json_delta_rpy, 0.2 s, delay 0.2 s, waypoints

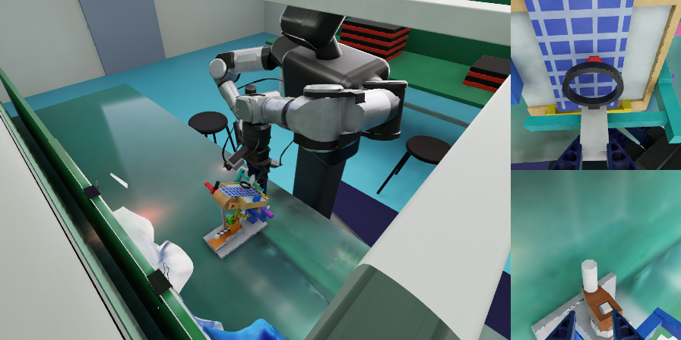R 221 -31 68, 13 67 -73, -14 74 66, 29. L 283 4 222, 8 -2 -100, 19 -98 4, 19. Camera 644 618 871, -39 -65 -65, -86 51 0

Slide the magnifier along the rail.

{"right": {"position": {"x": 0.0, "y": 0.4, "z": -0.3}, "rotation": {"roll": -0.1, "pitch": 0.1, "yaw": 0.0}, "grip": 0.29}, "left": {"position": {"x": 0.0, "y": -1.0, "z": -0.3}, "rotation": {"roll": -0.1, "pitch": -0.1, "yaw": 0.1}, "grip": 0.35}}
